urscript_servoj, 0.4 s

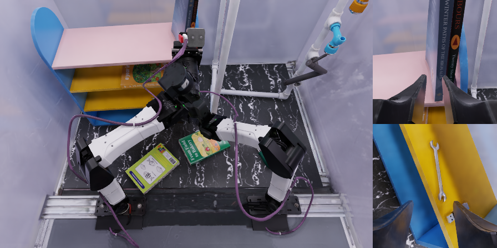R joints 49 103 67 17 0 -39, 368 89 177, 62 72 -32, 72 -34 61, 55. L joints -55 94 98 20 -56 27, 372 36 497, 97 5 23, 8 -99 -11, 24. Camera -181 18 963, 51 2 -86, 0 -100 -3
servoj([0.8596, 1.7963, 1.1716, 0.3023, 0.0025, -0.6875]) # right
rq_move(112) # right
servoj([-0.9618, 1.6484, 1.7175, 0.3455, -0.9731, 0.4759]) # left
rq_move(193) # left

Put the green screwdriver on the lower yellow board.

servoj([0.8239, 1.3802, 0.7768, 0.1621, 0.0864, -0.4441]) # right
rq_move(108) # right
rq_move(192) # left
